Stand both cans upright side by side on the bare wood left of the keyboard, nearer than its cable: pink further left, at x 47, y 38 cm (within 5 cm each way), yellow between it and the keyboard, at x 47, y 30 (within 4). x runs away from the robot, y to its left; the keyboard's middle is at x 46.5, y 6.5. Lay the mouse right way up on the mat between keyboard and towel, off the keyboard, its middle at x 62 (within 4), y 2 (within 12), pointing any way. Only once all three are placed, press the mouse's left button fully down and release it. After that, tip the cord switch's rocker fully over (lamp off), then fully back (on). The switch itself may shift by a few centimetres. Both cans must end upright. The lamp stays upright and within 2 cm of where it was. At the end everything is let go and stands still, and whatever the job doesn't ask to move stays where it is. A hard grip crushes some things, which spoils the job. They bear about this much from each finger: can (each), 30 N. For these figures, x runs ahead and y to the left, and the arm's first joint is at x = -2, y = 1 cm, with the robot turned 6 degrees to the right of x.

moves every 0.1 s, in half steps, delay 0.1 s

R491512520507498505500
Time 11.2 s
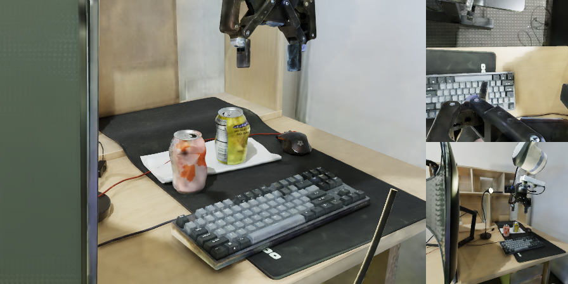C522 R521549425500596470418483446088e606449367

R482522538512496507500
R472536558519494511500
R469546572526492512500
R469552578527490512500
R471554579529490513500
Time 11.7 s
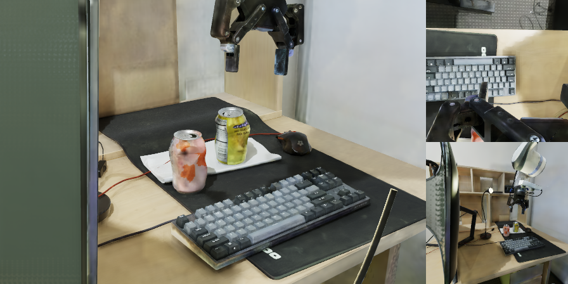C522 R516554435493598480420483443088e604450370

R471552579529490513500
R471550579529490513500
R471548579529488513500
R470548581529488513500
R470548581529490513500
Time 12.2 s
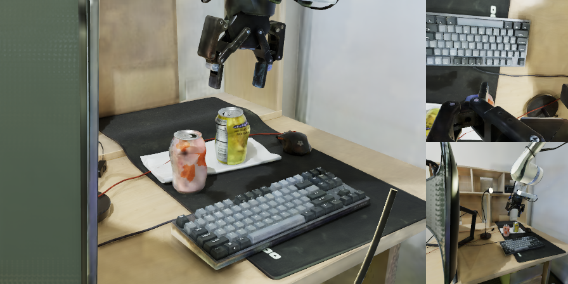C522 R509563448484599497424486436088e599451375

R472548583529490513500
R472548583529490513500
R473548584529490513500
R473550584529490513500
R473550584530490511500
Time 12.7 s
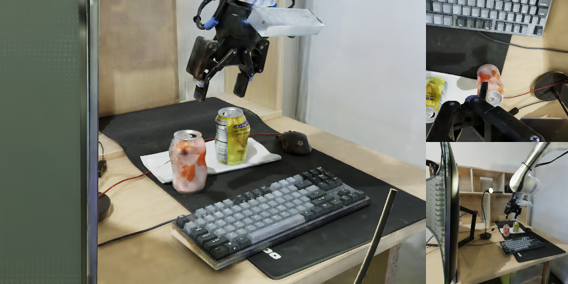C522 R502571462475596513428490431088e593453383

R474548582528490510500
R474542576526490510500
R478534565521490508500
R480526559519492507500
R483518553517492506500
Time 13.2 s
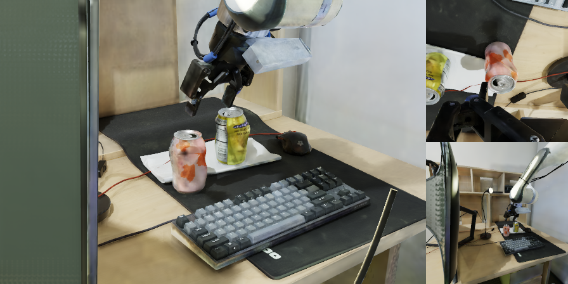C522 R498579473468591525431495428088e587457391

R482514549515494506500
R486512544513494505500
R487510540511494504500
R489506534510494502500
R488506532508496501500
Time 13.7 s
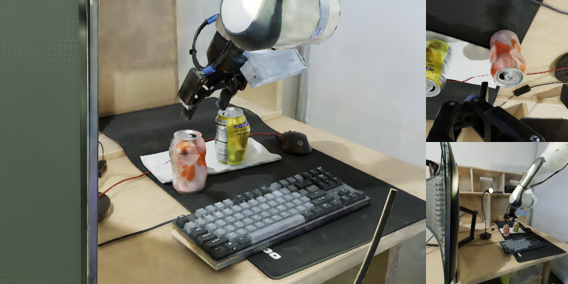C522 R496582478464589530432498426088e584460396

R489506530509496503500
R488506532509496503500
R492506527508496503500
R494504521506496500500
R496500518504496500500
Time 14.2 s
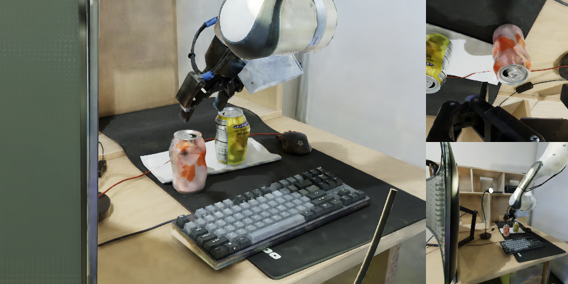C522 R495583481463587532433499426088e583461398

R496498516504496500500
R496496516504496500500
R497496514
R499498515
R500500511
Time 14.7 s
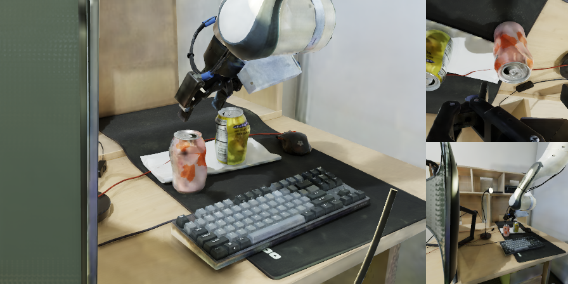C522 R494583482463587532434500425088e583462398

R500502506
hold
hold
hold
hold
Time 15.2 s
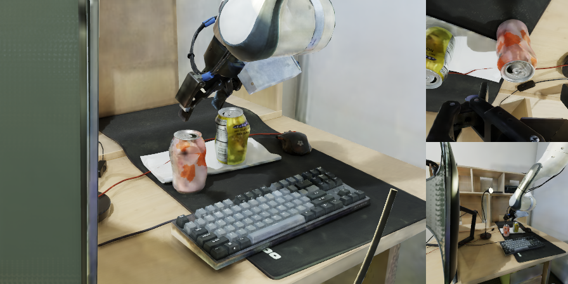C522 R494583483463587533434500425088e582463400

hold
R495518502
R491536507
R485554512
R479564516
R482550515
R479544516
R481536517
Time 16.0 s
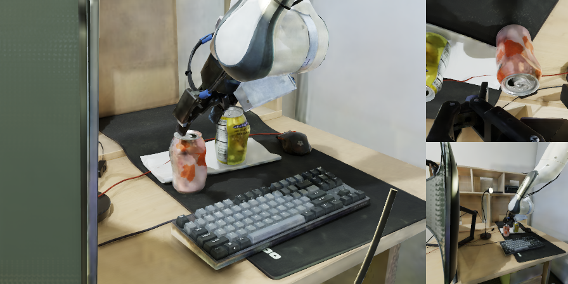C522 R492593484463587532434500425088e578467404

R482528515
R484526515
R485522512
R487520512
R488520510
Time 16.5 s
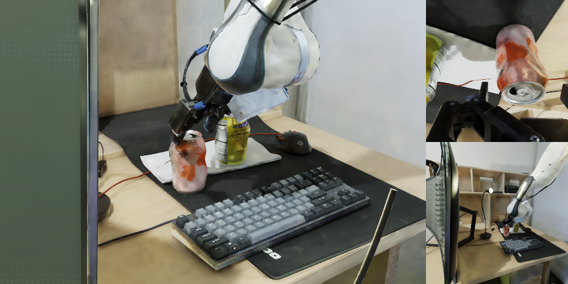C522 R490597487462587532434500424088e575471408

R490516509
R491516507
R491516507
R492512505
R494508504
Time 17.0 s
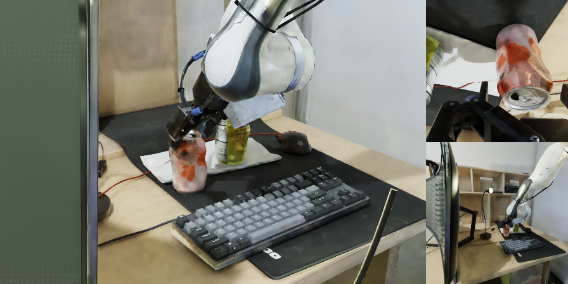C522 R489600488462587532434500424088e574473409

R497504503
hold
hold
hold
R498500499500502500476
R498500499500502500476
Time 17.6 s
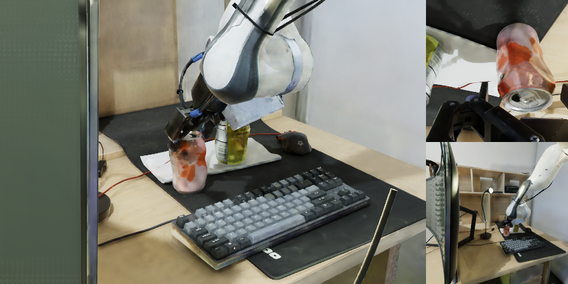C522 R488600488463587533435500424085e573474410

R498500499500502500479
R500500500499502502489
hold
hold
hold
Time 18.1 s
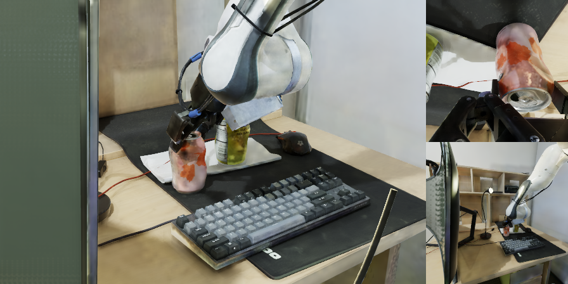C522 R488600488463587533434501424065e573474409

hold
hold
hold
hold
R500502496
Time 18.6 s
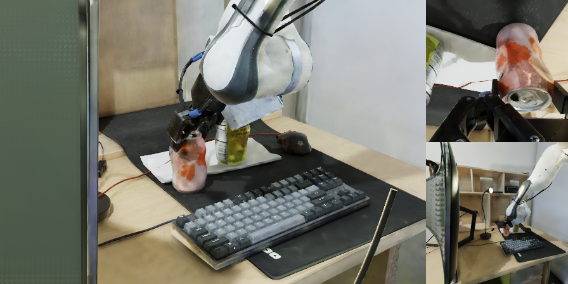C522 R488600489462587533434500425065e573474409

R500502496
R500502496
R500502496
R501502496
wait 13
R501482496
R501460496
R499434487
R495406479
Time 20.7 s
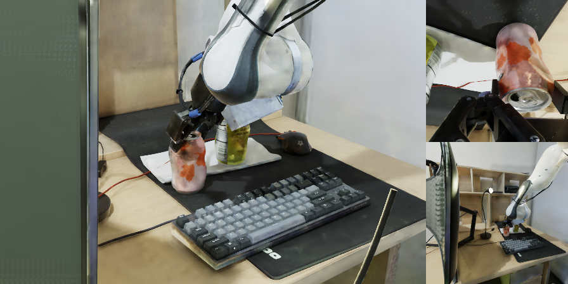C522 R488599488462586533434500425065e574473409

R496400477
R497404473
R503430480
R507452486
R508470495499506497500
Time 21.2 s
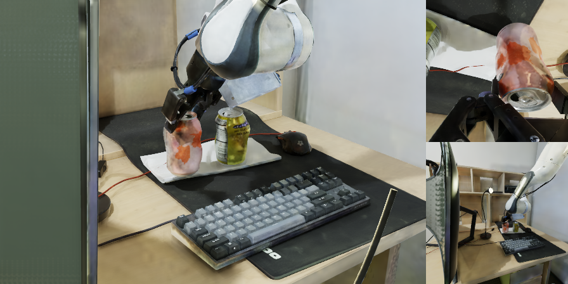C522 R486588485461586533436500423065e576468404

R507476498498506499500
R504476500
R502474501
R502474501
R500480500
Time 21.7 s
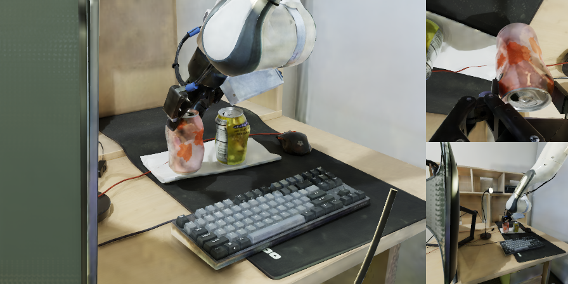C522 R487587485462586533435500424065e577466402

R501488498
hold
R501504498
R500506500
R499506502
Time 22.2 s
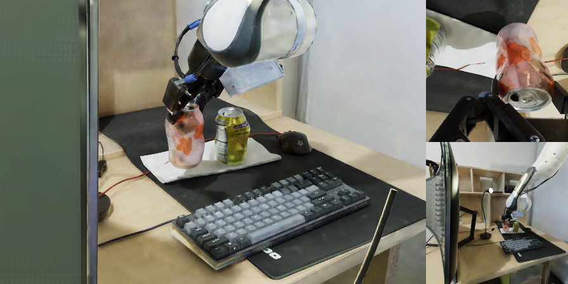C522 R487585484462586533434500425065e578465401

R497504503
R497502503
R497502503
R497502503
R497502503
R497502503
R497502503
R497502503
R497502503
R497502503
R497502503
R497502503
R497500503
R496500505
R496498505
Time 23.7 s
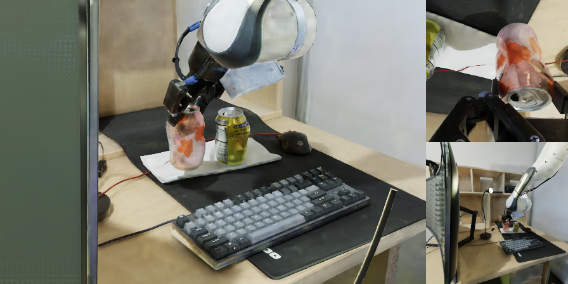C522 R487586484462587533434500425065e577465401

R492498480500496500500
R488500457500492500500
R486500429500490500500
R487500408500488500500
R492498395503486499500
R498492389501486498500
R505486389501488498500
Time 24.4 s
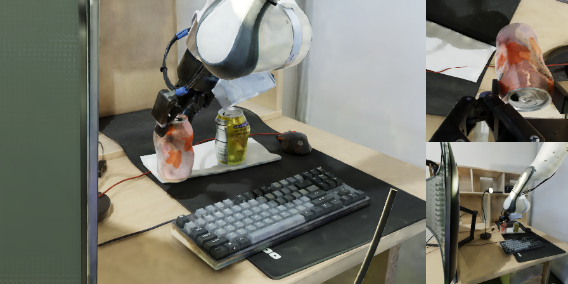C522 R481588471460587530440500420064e576465397

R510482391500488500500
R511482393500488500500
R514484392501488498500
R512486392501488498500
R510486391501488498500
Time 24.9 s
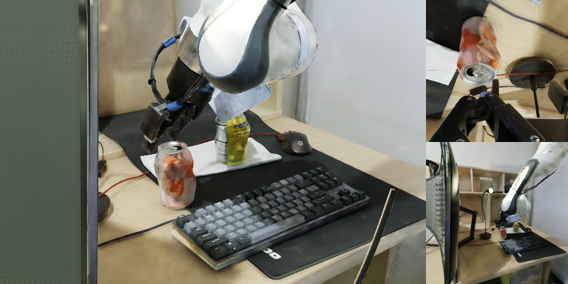C522 R478587453457587526447500415064e576462391

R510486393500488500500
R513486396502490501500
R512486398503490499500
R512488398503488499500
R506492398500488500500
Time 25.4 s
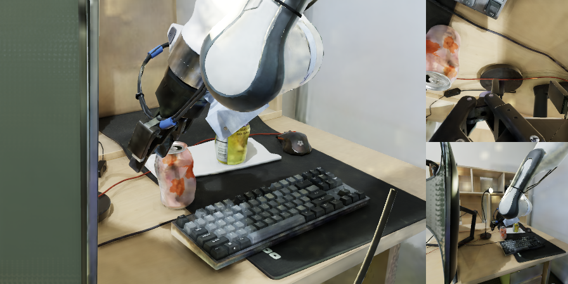C522 R475587435456587523454500411064e576460384

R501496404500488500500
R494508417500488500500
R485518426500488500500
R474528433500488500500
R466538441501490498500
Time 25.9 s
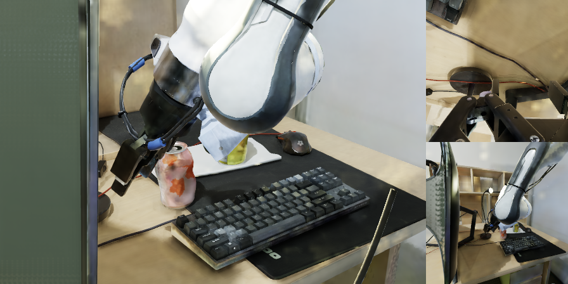C522 R471589419454587519461500408064e574460378

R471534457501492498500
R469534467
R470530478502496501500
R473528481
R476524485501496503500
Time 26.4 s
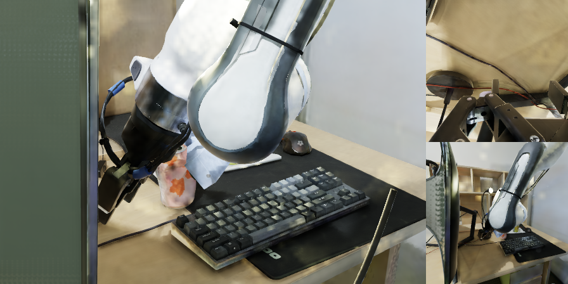C522 R465595411454587517466500406064e568463377

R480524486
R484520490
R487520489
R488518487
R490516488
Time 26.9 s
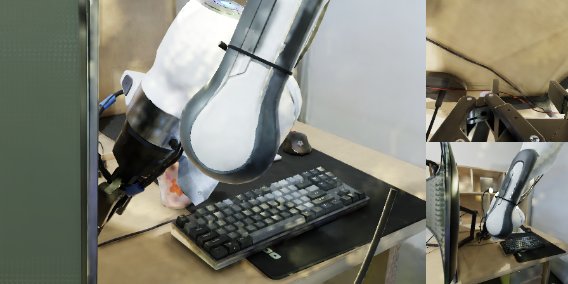C522 R463599410453587517467501406064e564465377

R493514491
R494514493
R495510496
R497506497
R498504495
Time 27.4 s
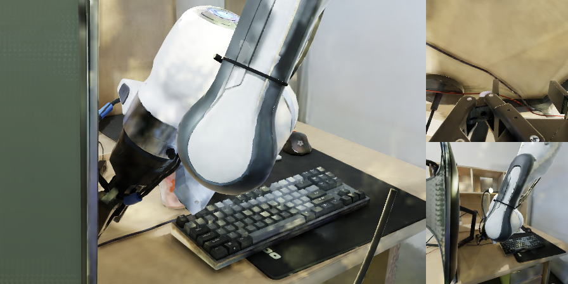C522 R462601409453587517467501405064e562467377

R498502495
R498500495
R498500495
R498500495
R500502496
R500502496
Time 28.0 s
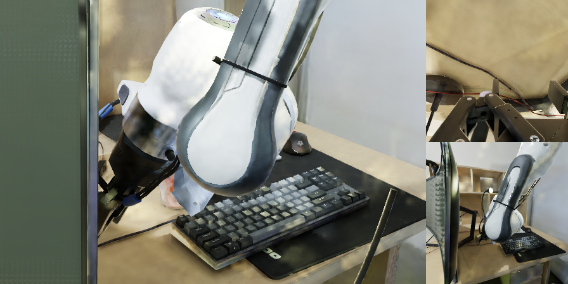C522 R462601409453586517467500406064e562467377

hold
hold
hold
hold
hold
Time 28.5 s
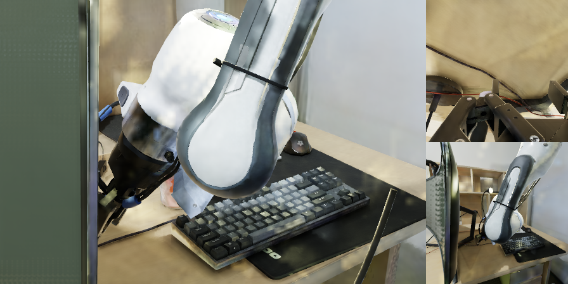C522 R462601408453586517467500406064e562467376

hold
R516474497
R528450493
R544428495
R562410495
R579410506498504495524
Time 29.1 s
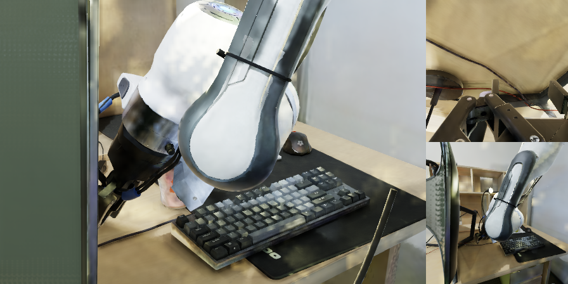C522 R462595409450585518467500406064e566464376

R590418516496506492524
R595432533497510490521
R595444543496512492511
R593454547496514492500
R591460548496514492500
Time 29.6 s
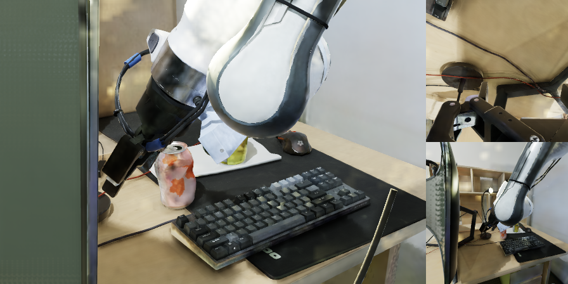C522 R473584417452585521460501408088e578457374

R588462551495514492500
R582464549492514493500
R575468551490516492500
R570470553491514490500
R563476560490514488500
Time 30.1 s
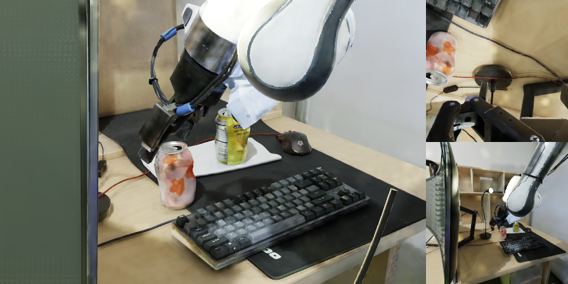C522 R484578431457587525451502413088e587454375

R556478568488514487500
R549480576488514487500
R540480577488512487500
R528484553489508490500
R524486545491506490500
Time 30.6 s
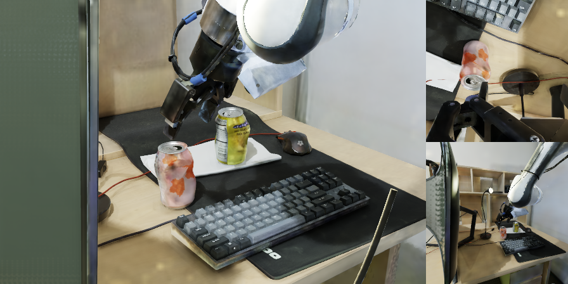C522 R492576446465590526443501418088e591453377

R522490540491506490500
R522492540491506490500
R518496532492504493500
R515498529492502493500
R513500524492502493500
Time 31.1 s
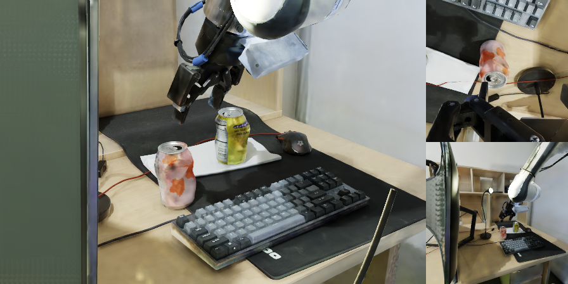C522 R494573453469592525439501421088e591453378

R509502521492500493500
R510502519492500493500
R508502518491500495500
R507502511493500495500
R507500511493500495500
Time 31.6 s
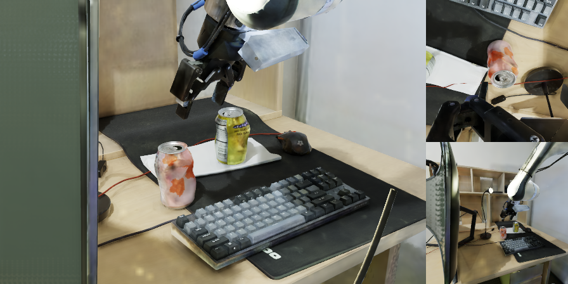C522 R496573457471593525437501422088e590453379

R509500510493500495500
R508500507493500495500
R507502505493498495500
R506502500493498495500
R505502498492498497500
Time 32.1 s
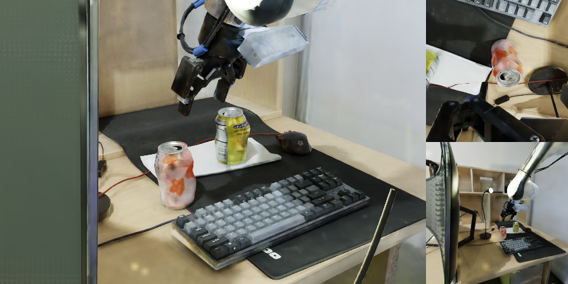C522 R496573459473593525436502423088e589453379

R505502498494498498500
R506502496494498498500
R503500497
hold
hold
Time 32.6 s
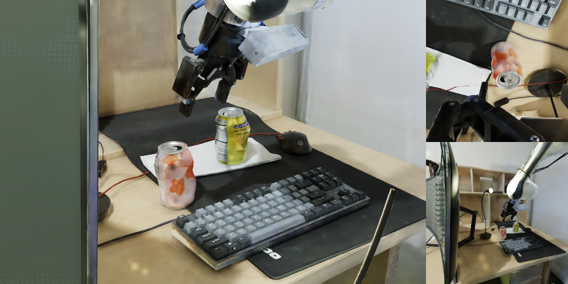C522 R497573458473594522437500422088e589454380

hold
hold
hold
R490518509504496501500
R482534521507494505500
R468552535512492507500
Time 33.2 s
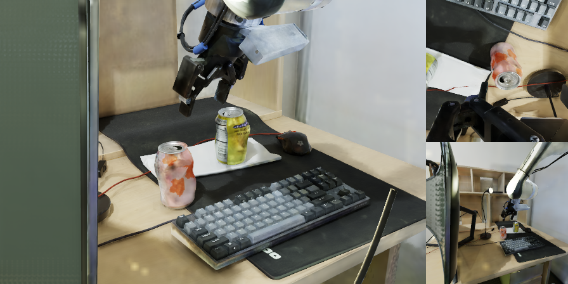C522 R496574459473594521438500421088e587455380

R457566546518492509500
R453574553522490510500
R452578555523490508500
R455574554521492508500
R458568551517494506500
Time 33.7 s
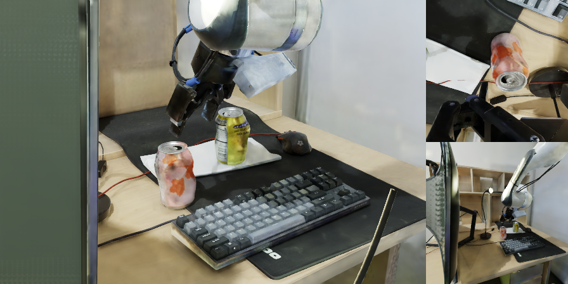C522 R490586465467590527443504418088e576460385

R467544537512496507500
R471538532509498505500
R473530526507500505500
R477524521507500505500
R478524520507502505500
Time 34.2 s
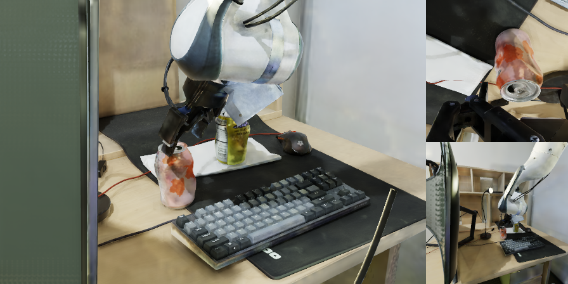C522 R486595470465589529445506417088e569466392

R481522517505502504500
R484520515505502504500
R484518515505502504500
R484516513505502504500
R486514514505502504500
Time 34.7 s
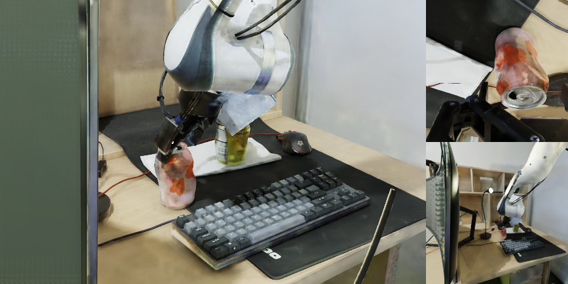C522 R484599471465589529445505417088e566470395

R486514514508500503500
R487510512508500503500
R490506509507500505500
R491502507505502504500
R493498506505502504500
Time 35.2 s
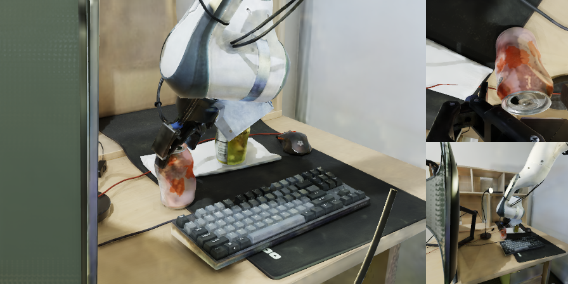C522 R483601472465589529445506417088e565471396

R493496506505502504500
R493496506505502504500
R496498505
hold
hold
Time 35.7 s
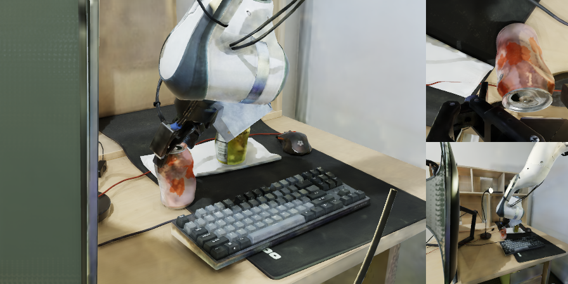C522 R482601473464588531444506417088e565472397

hold
hold
hold
hold
R501500498500500500476
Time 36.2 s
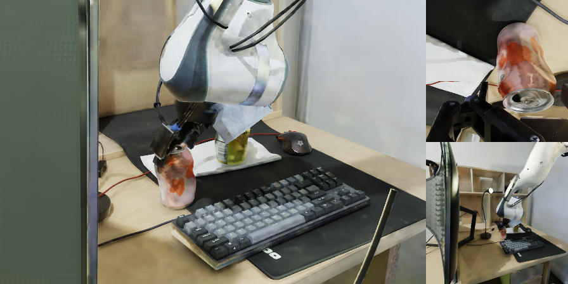C522 R482601473463588532444507417088e564472397

R501500498500500500476
R501500498500500500480
R501500498500500500490
hold
hold
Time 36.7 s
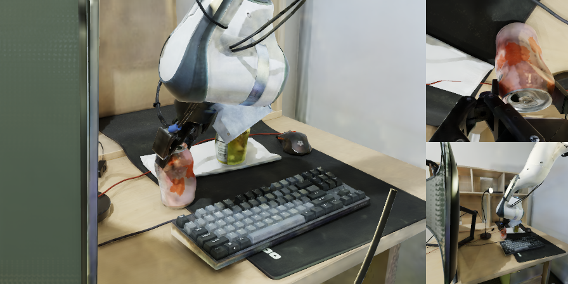C522 R482601473463587532444507417065e565471397

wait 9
R501478496
R501458496
R499428487496498505500
R496404475493496508500
R499406468488496509500
R504416465487496506500
R511444470490496503500
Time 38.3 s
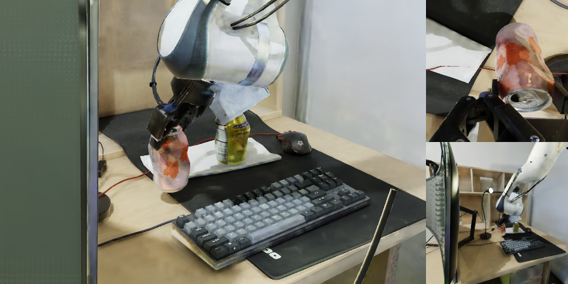C522 R479589473459586531445503417065e569468394

R513468475493498502500
R514486480494498500500
R513494483494498498500
R509492486494498498500
R509490488
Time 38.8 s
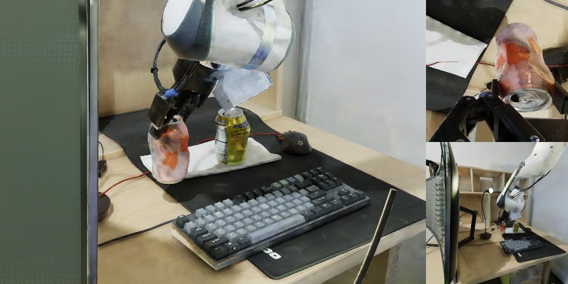C522 R480587471458586529445501417065e572465393

R508488490
R507490494
R505492498
R504498500
hold
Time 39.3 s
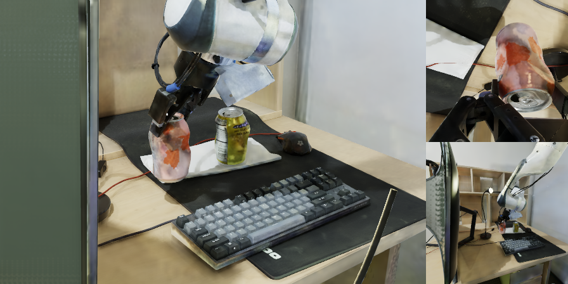C522 R481585469458587527445500416065e574463392

R501504503
R499504502
R497502501
R496502500
R496502500
R495502502
R497502503
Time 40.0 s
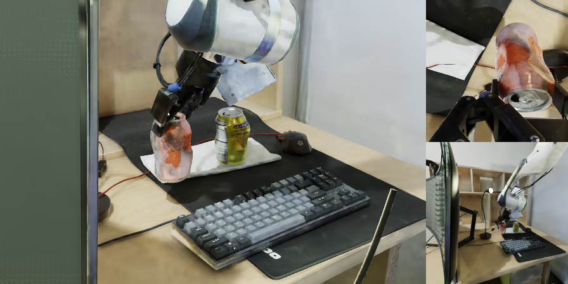C522 R481585469458587527445500416065e574463392

R497502503
R497502503
R497502503
R497502503
R497502503
R497502503
R497502503
R501502479
R506504455
R511504429500498500500
